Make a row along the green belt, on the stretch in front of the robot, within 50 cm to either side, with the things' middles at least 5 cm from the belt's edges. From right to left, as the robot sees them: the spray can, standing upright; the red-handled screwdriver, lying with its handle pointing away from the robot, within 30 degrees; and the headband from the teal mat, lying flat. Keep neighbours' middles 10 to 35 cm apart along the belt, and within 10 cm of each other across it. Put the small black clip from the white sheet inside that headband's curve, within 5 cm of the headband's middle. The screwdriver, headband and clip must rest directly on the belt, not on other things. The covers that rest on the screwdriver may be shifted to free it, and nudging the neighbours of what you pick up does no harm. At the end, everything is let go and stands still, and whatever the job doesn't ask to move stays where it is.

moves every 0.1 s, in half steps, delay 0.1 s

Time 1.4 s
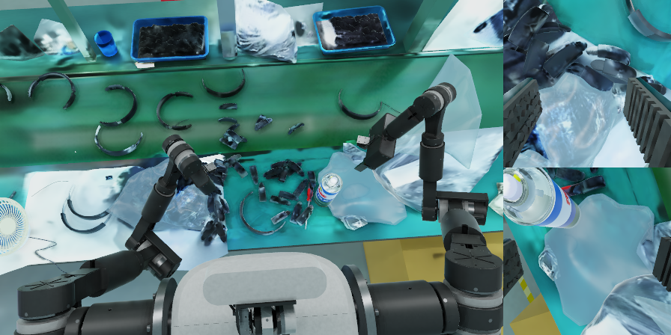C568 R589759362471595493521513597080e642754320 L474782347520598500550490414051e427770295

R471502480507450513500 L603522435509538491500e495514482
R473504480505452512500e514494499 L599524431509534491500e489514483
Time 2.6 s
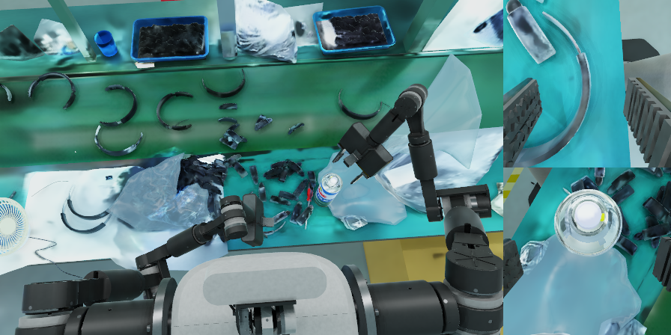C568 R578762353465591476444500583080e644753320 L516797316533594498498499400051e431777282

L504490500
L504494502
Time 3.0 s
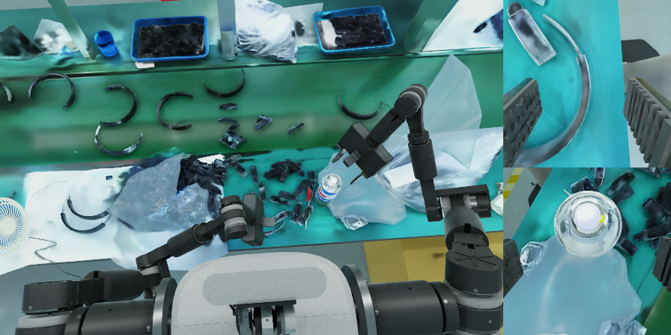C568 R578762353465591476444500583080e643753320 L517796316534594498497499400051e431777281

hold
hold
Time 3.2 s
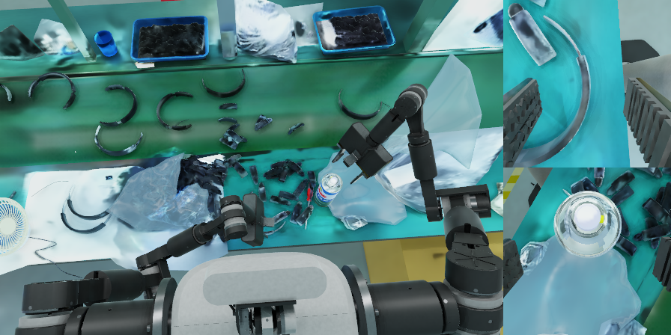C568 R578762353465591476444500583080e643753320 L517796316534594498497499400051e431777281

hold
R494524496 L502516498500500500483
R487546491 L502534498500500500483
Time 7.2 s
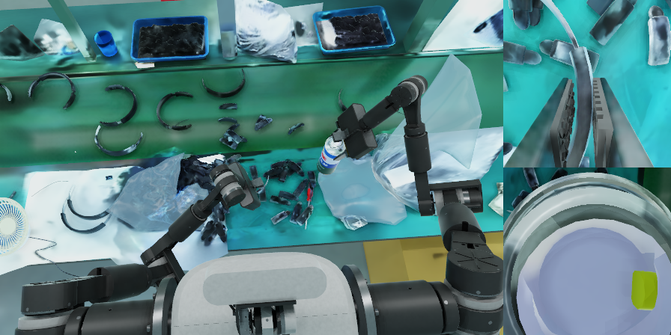C568 R571760374458591494486500599066e638751324 L507792349531594514545499410011e437772287

R509496597502554502490 L457480623502452500490e479460571
R509498597502554502490 L453484623500452500490e467458576
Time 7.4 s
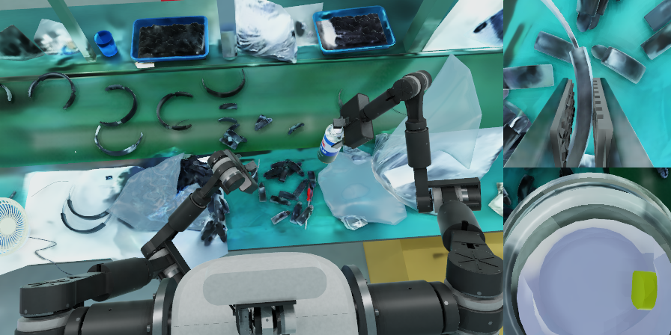C568 R573760388458591505512500599066e635750326 L502790365528594521564498423011e435768295

R511500597500554500490 L435490626502454502490
R511500597500554500490 L435492622502452500490
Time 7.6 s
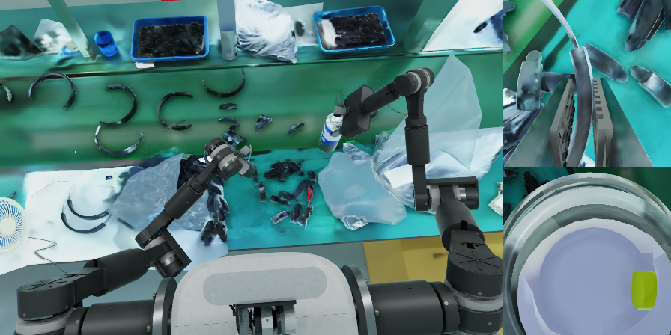C568 R574760398460591514533500594066e633749328 L495789378522594526576499435011e433764301

R509500595500554502490 L434500614500452500490e470456558
R508500593500554502490 L432504610500454502490e459452563
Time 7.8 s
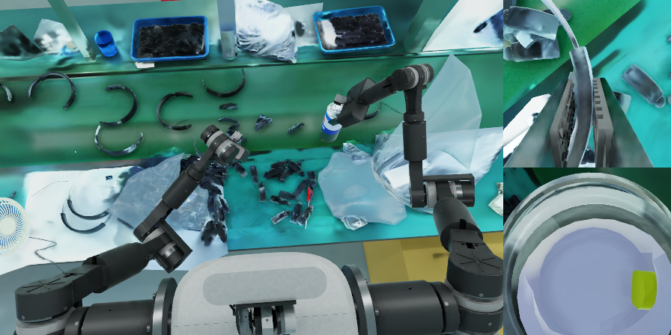C568 R576761406463591520547500588066e631748329 L491790387519594528585499447011e432761305

R505518571500540500490 L418508611502454504490
R500532552502528500490 L418508609502454502490
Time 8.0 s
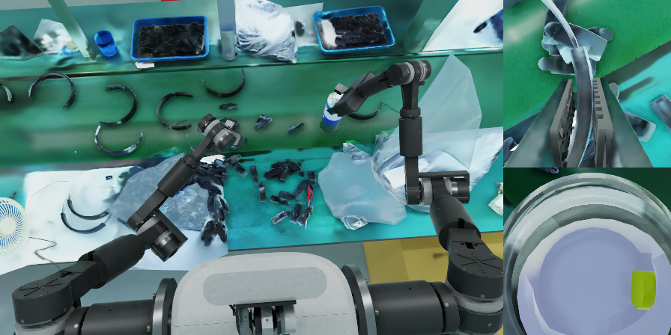C568 R577762416467591527563500577066e627747331 L484791398513594531593499463011e429756311

R500548528500516500490 L429520593500460500490e475450548
R499556510500506500490 L438528584500464500490e470446550
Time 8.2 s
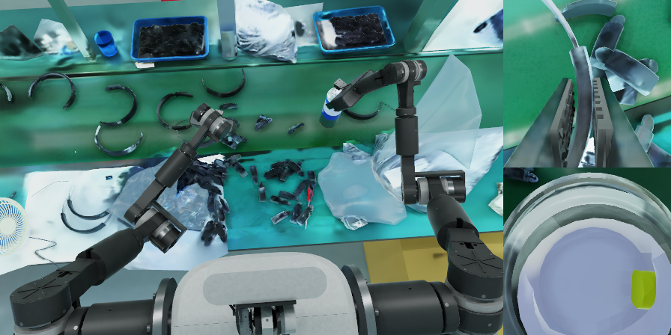C568 R578765421470590531570499571066e625748331 L476793409508594533598499479011e427751315

R500560500 L456548551500478502490
R498560496 L481566521500492502490
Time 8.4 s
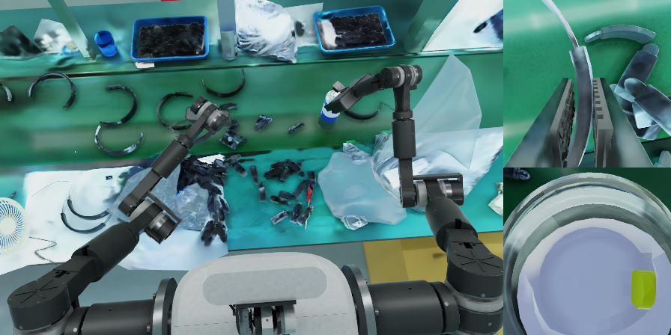C568 R578771422471590532572499570066e625750329 L470796417504594535600499490011e425747319

R498546496 L494566506
R500532498 L496558498e482500503
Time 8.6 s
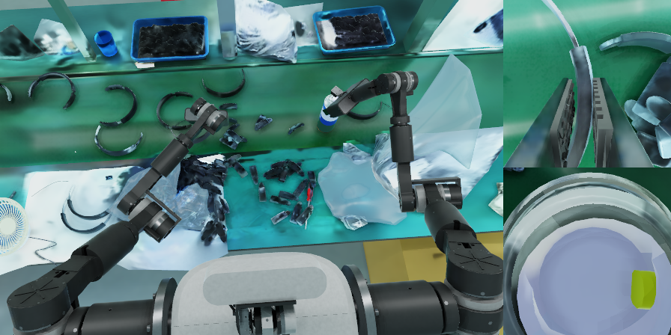C568 R578777422471590531572499570066e625752327 L468803419503594535600500493011e424747320

R500522498 L500540498e477496508
R500520498 L490528501
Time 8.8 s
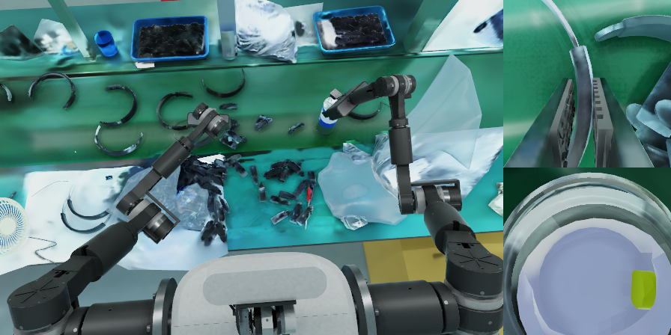C568 R578780421471590531572499570066e625754326 L469809419504594534600499493011e423747320

R500510500 L496512500
L500504498
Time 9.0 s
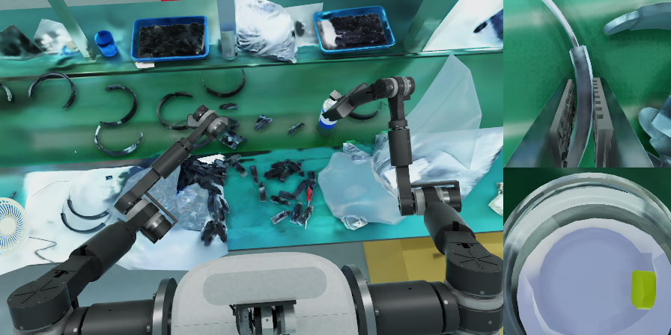C568 R578782421471590531572499570066e625754325 L468811419503594534600500493011e422747320

hold
hold
R500500500500500500514 L500500500500500500532
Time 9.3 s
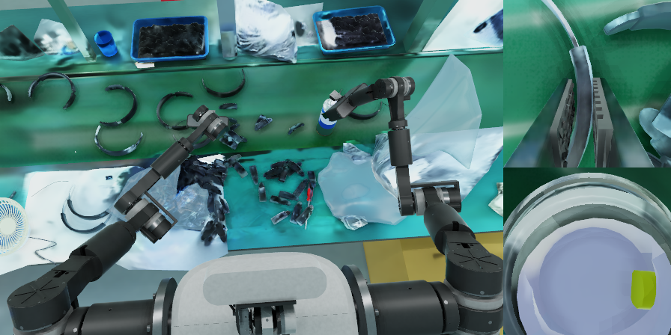C568 R578782421471590531572499570066e625754325 L468811419503594534600500493011e422747320

R500500500500500500514 L500500500500500500532
R500500500500500500507 L500500502500500500520
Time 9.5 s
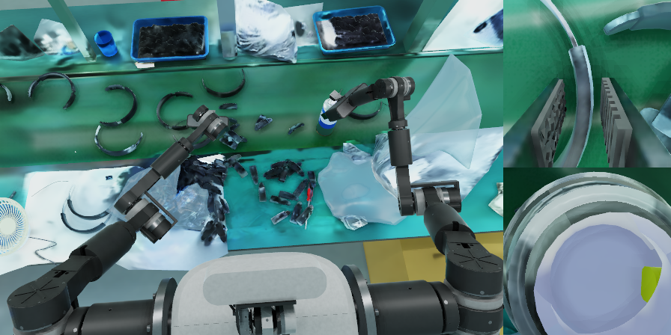C568 R578782421471590531572499570076e625754325 L468811419503594534600500493031e422747320

hold
hold
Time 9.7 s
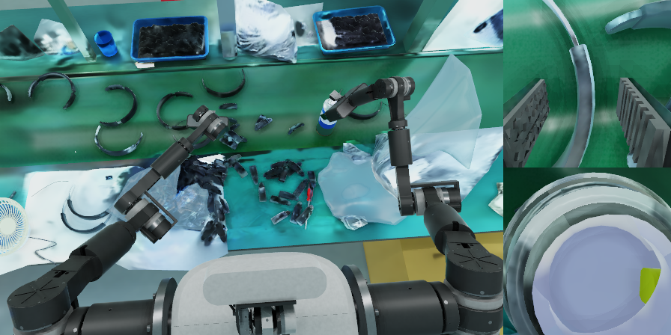C568 R578782421471590531572499570079e625754325 L468811419503594534600500493042e422747320

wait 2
R507480492 L500468500
R513458485 L500438500
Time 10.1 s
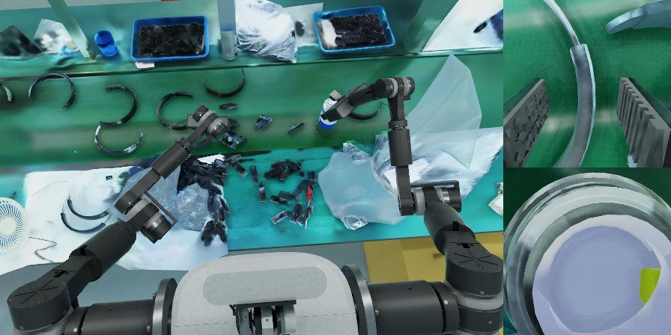C568 R577781421471590531571499570079e625754325 L468811418502594533600500493042e422747320

R519442481 L492404499
R525434482 L484386497500498500500e466470524
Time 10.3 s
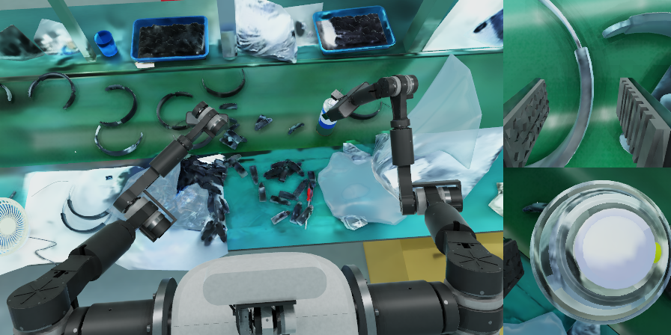C568 R578776419470590531571499570079e626753326 L468804418502594533600500493042e421745321

R528426478 L439416482500492500500e435492510
R528420472 L394448469500488500500
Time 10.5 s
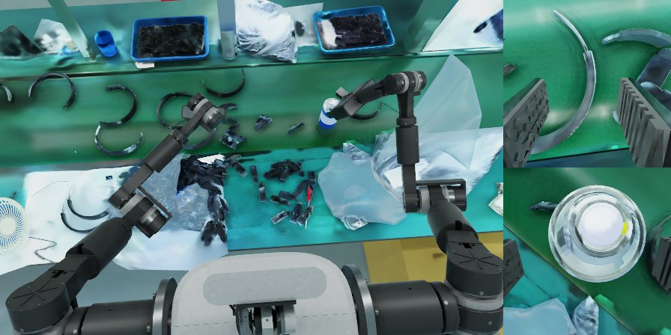C568 R582767415470591530571500570079e629751327 L463789417502594534600500495042e415744323

R506458448498518498500 L381474458498488500500
R485498425496534496500 L375484453496486500500
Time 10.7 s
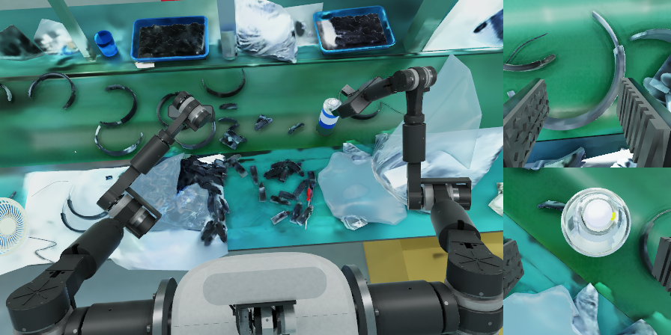C568 R583762412472591531574500568079e630751327 L454787413500595532600500499042e408746321

R466530411496534496500 L375490451496486500500
R460542411496534496500 L375494449496488500500
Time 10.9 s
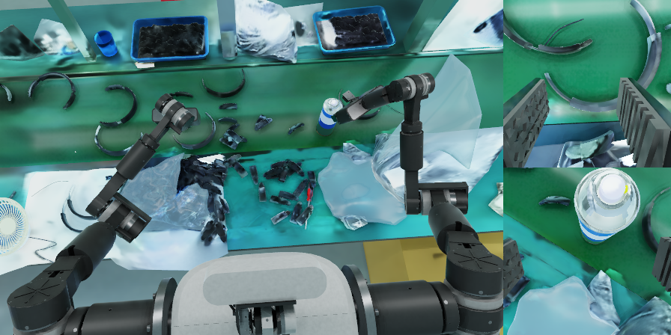C568 R582762404478591534583499556079e628755324 L441785408499595531600500503042e400749318

R458548413498534496500 L378502445498488500500
R456550413498534496500 L376506441498488502500e432538441
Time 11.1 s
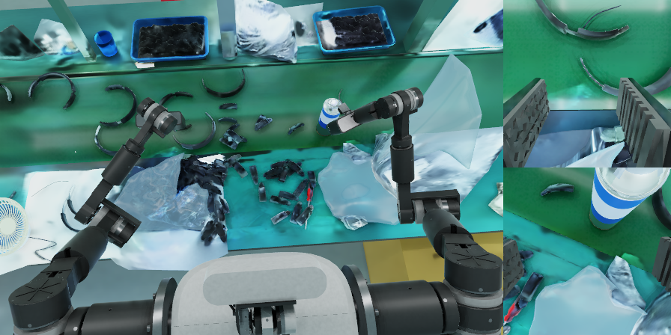C568 R578767396484592536590498544079e624760319 L429784402498595530600500508042e392752313

R458554413502532498500e587488484 L380516436496490502500e438538436
R458556415506532500500e684402541 L386520436496490500500
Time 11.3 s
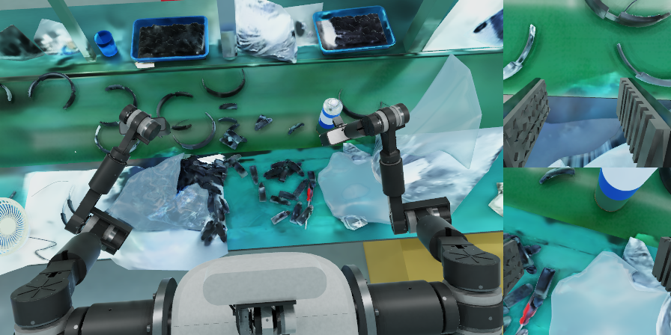C568 R573772386489592537595499532079e625763315 L416785396497596529599500512042e385756307

R486566417509532493500e685342579 L384526432498492500500
R490570419512536495500e601356575 L384528434498492500500
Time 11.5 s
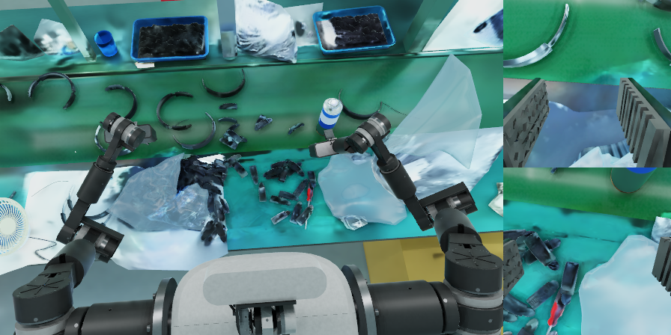C568 R567777378492591540598500519079e640754319 L405787389496596528599500515042e378759301

R491570421516532495500e532396562 L384528432496492502500
R483564431518528497500 L386528432496492502500e451522420
